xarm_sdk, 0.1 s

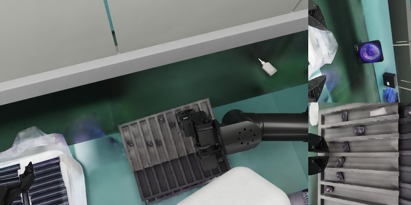R 413 -84 124, 51 2 -86, -4 100 0, 4. L 378 459 233, 77 -28 -57, -34 -94 0, 92. Camera 168 89 1128, 29 -8 -95, -26 -97 0
right.set_servo_cartesian([412.9, -83.6, 123.6, -179.8, 30.8, -177.4])
right.set_gripper_position(40)
left.set_servo_cartesian([378.3, 459.1, 233.1, 179.8, -55.3, -20.0])
left.set_gripper_position(850)

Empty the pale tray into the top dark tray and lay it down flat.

right.set_servo_cartesian([396.9, -86.9, 120.6, -179.9, 31.1, -177.1])
right.set_gripper_position(0)
